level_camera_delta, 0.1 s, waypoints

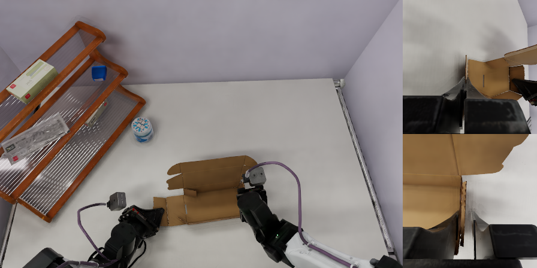R 146 886 239, -13 64 76, 98 -3 19, 21. L -117 893 208, 30 40 86, 68 -73 10, 1. Camera 918, 1 89 46, 100 -1 0

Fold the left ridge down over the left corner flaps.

R490455505511505506501 L504504500500501498499
